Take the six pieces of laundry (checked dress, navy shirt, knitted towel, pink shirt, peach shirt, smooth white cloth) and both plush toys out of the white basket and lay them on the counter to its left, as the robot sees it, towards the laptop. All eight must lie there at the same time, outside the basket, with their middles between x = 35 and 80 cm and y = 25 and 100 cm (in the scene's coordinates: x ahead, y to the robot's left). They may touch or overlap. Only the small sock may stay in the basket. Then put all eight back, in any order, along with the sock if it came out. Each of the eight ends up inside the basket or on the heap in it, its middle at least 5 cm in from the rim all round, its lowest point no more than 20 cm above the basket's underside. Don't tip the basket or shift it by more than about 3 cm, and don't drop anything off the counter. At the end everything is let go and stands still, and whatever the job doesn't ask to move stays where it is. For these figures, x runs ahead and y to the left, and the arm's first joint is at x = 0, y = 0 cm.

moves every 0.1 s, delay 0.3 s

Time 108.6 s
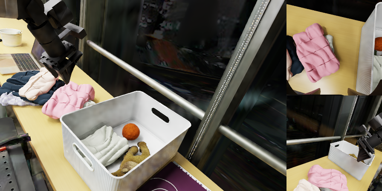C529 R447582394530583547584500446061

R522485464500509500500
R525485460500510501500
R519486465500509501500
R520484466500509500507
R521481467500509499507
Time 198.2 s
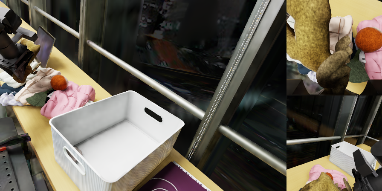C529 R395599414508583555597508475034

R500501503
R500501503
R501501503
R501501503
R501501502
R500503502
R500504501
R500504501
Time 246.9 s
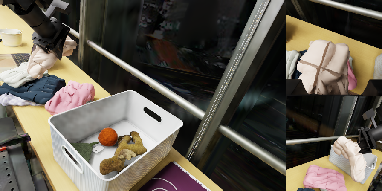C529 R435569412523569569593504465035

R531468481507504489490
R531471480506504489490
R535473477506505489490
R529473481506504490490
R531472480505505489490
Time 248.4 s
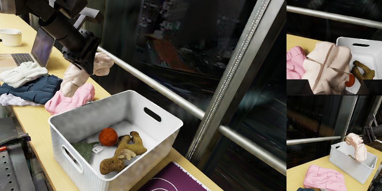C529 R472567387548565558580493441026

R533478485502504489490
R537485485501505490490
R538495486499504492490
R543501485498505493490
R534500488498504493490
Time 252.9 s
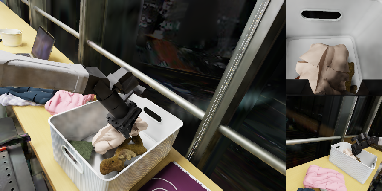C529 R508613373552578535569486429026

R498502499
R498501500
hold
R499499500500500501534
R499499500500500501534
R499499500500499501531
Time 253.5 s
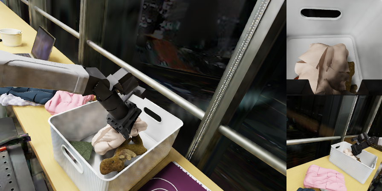C529 R508614373552578535569485429026

R499499500500499501510
hold
hold
hold
hold
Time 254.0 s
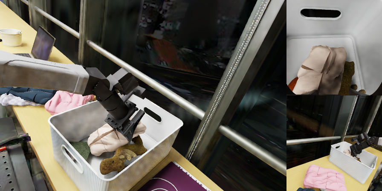C529 R508614373552578535569485429059

R492492495
R485485490
R476474484
R472456482
R472433488503500497500
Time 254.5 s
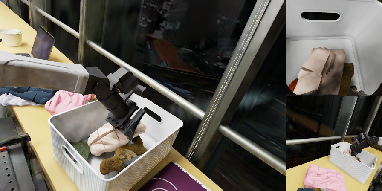C529 R508615372552579534569486429059

R472419493506501496500
R463420503506501499500
R451429511505500504500
R444449515503499507500
R440461520502497508500
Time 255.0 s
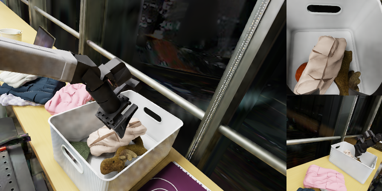C529 R500600367551579534569486429059

R441464518502496507500
R457467510503498504500
R459468508504497503504
R455470510504496502500
R448473512503494503500
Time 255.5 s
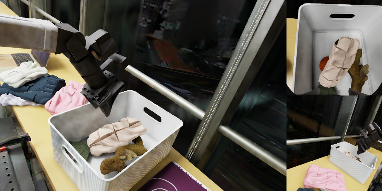C529 R483591375543583536573491433059

R456478510503495503500
R453479513503494503500
R452481511503494503500
R447480511502493503500
R458480507503495503500
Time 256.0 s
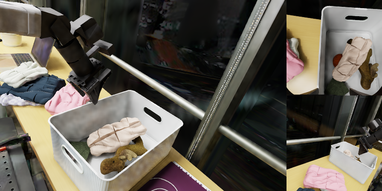C529 R471586381540582540578493438062

R456478509503495502505
R453479509503494503505
R447480510502493504500
R458482505502495503500
R455482506502495503500
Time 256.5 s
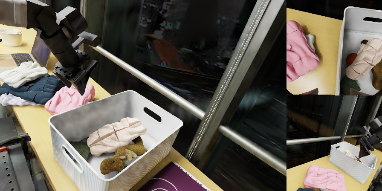C529 R458584386535583544583494445067

R453482506502495503500
R448481507502494504500
R458481503502496503500
R458481502502495503505
R462481501501496503505
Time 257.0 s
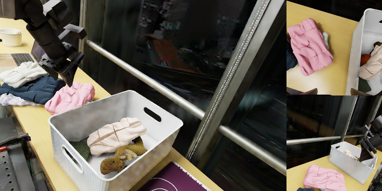C529 R445581392529584547588496452067

R463481500502497503500
R466480500502497503500
R470478501503497502500
R474477500503498501500
R478475500504499501500
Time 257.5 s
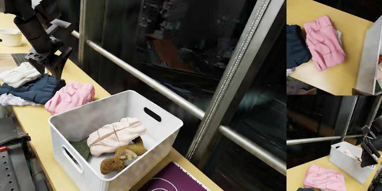C529 R434581396524585547591497459072

R480475500505499501500
R481475500505499501500
R481476500504499501500
R481476500504499501500
R482476500504499501500
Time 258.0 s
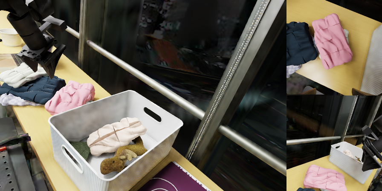C529 R428581398521586547592498462072

R485480498504500501500
R488482496503500501500
R489483496503500501500
R489483496503500501500
R490483496503501501500
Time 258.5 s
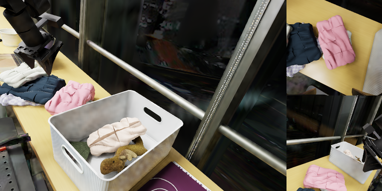C529 R426579399520585548593498463072

R491483496503500500500
R493484497503500500500
R496489498
R499497499
R500504500
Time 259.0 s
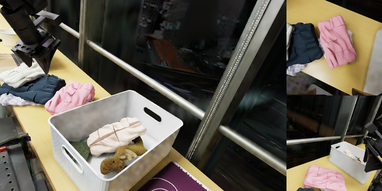C529 R423576398520585549593499463072

R500505500
R500505501
R500505501
R501505501
R501505501
R501505501
R501504501
R501504501
R503516510499497499500
R506528519499495499500
R507528519499495499500
R509534526501493497500
R511533531502491496500
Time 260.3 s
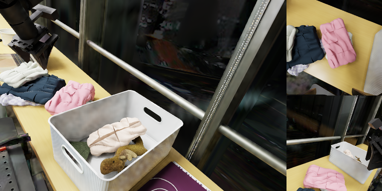C529 R423575398520584550593500463072

R513533535504489495500
R513539537503489495500
R513539539503488495500
R514533540505488494500
R514528542507488493500
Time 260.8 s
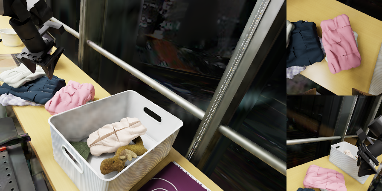C529 R425590405515587548596499470072

R514527542507488493500
R514527542507488493500
R513531540506489494500
R511535536504489495500
R510534532504490495500
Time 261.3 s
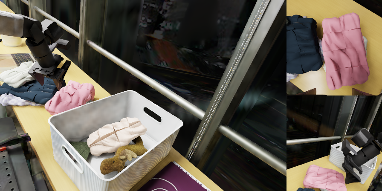C529 R429604416512586549598497481072

R507535526502492496500
R505536520501494496500
R504534518501495497500
R504534515501496497500
R504530514501496497500
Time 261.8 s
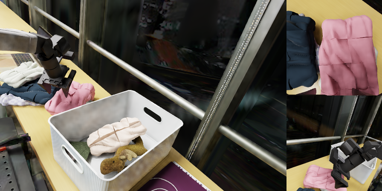C529 R431619423509587549599496489072

R505527513502497497500
R505516514503497497460
R504508513504497496460
R506508511503498496460
R508509508502498496460
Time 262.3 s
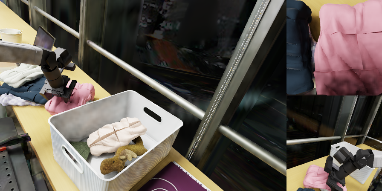C529 R430629424506588546600498491059

R508509507502499495460
R508509507502499495460
R507509507502499496460
R507508506502499496460
R506500504502499497490
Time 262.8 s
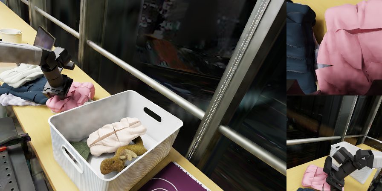C529 R429629426506588547600497492041

R505492501502500497490
R504479497502500497490
R502467493
R501454490
R501442487502501498490
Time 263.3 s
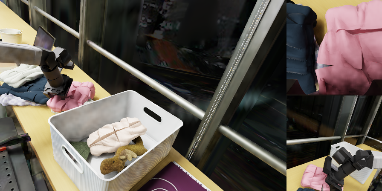C529 R430629427507587548600496494041

R500437485
R499434483
R498443483
R497455481499502501490
R496465481497502502490
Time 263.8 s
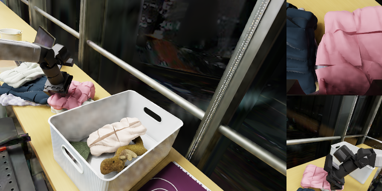C529 R431622427509585551600493495041

R496467480497502502490
R496467481497502502490
R496466482498502502490
R497467484498502502490
R497470487
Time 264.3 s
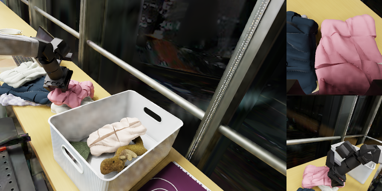C529 R431619427509585551600492495040

R497478491
R497487495
R498496498
hold
R499502501
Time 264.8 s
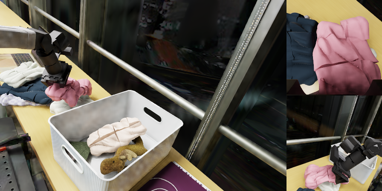C529 R430611423509586550600493494040

R500502502
R501501502
R501501502
R501501503
R501501502
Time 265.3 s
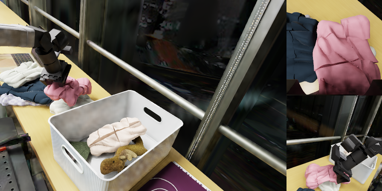C529 R430611422509587549600494493040

R501501502
R501501502
R501501502
R504486499504501499490
R506471496507502498490
R510449491512504496490
R514427491516505494490
R517413494520506493490
R518410496522505492490
R517418493520506492490
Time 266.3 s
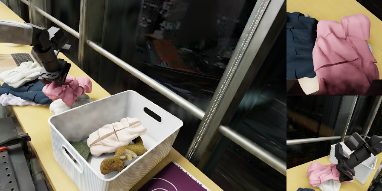C529 R431603417511585551599494490040

R516429489517506493490
R523439484515508493490
R529445478513509493490
R535459475510511494490
R538470475508511494490
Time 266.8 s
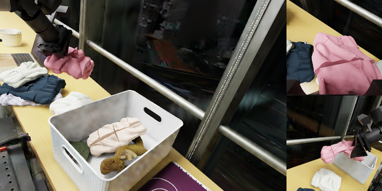C529 R438569414523568570597488479040

R538480476506511494490
R526490484504508496490
R527494485503508496490
R529495483503509496490
R536494478503510495490
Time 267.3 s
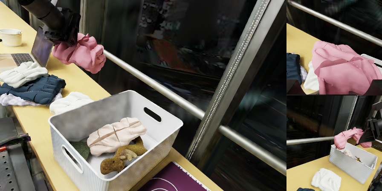C529 R452557403536560571593486465040

R531492481503509495490
R533491480503509495490
R532491480504509495490
R535492478503510495490
R529493482503508495490
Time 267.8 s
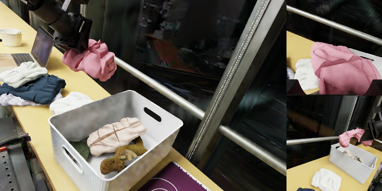C529 R464557395545560566588485455040

R531494482502509495490
R532496482502509495490
R537498479502510495490
R532498484502509495490
R534505484501509497490
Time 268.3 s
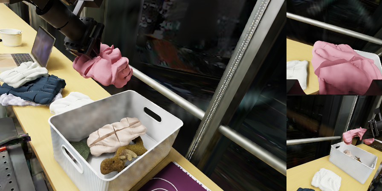C529 R475557386553559561582483445040

R535512486499509498490
R539519485498509499490
R534519490498508499490
R531532491496507502490
R529540493495506504490
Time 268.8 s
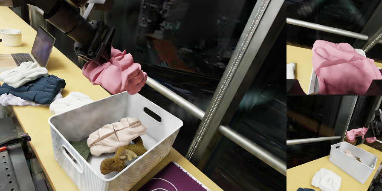C529 R486556377561557555575482436040

R529545494494506506490
R524540495495505505490
R518545494494504507490
R512550495492503509490
R511556496491502511490
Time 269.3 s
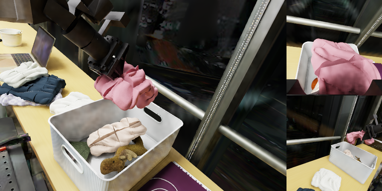C529 R496566372563561548570482431040

R508552497492502510490
R504557493491502512490
R501558490490502512490
R501561490490502513490
R500552492492501511490
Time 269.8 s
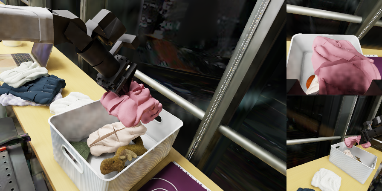C529 R500578371559569543570484430040

R495553489491501511490
R490550487492501511490
R487552487492501511490
R486552487492501511490
R488546488493501509490
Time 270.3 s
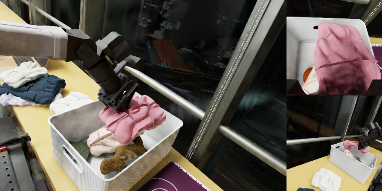C529 R500590368553576537570486430040

R491538491494500507490
R492535492495500506490
R494531493496500505490
R495530494496500505490
R496528495496500504490
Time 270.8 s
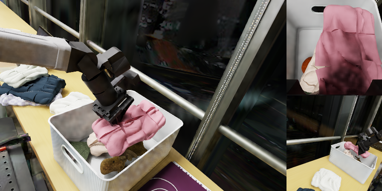C529 R496600365546583532571488430040

R496528495497500504490
R495530495496500504490
R495530495496500504490
R497525496497500503490
R498523497497500503490
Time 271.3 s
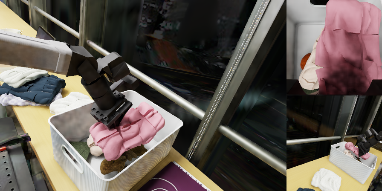C529 R494604363543585530571489430040

R499522498498500502490
R499521498498500502490
R499521498498500502490
R499521498498500502490
R499519498498500502490
R500515499
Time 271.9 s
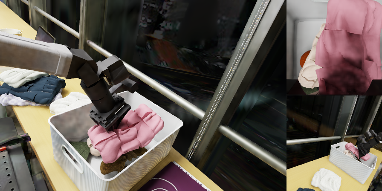C529 R494605363542586529571489430040

R500512500
R500508499
R499504499
hold
hold
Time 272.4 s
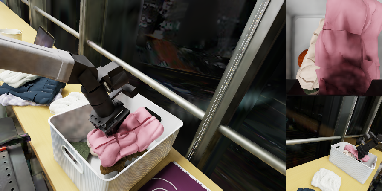C529 R494610362541587528571489430040

R500499500499500500524
R500499500499500500524
R499499500500500500524
R499499500500500500505
hold
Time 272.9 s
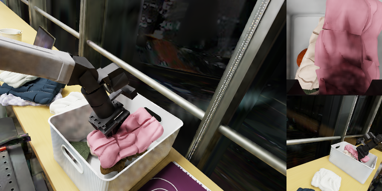C529 R494610362541587528571489430059

hold
hold
R494488497
R488478493
R481464489
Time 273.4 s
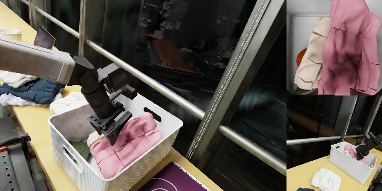C529 R494610362541587528571489430064

R476447486
R468430492503499498500
R460424499505499498500
R454437507505498499500
R448455515505497502500
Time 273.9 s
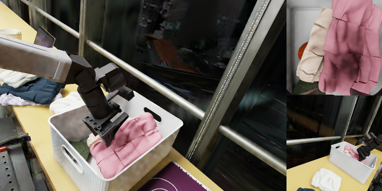C529 R489605359540588526571489430064

R445470518504497504500
R456480511502498505500
R457480509502497504500
R456476511503496503500
R451473513503494502500
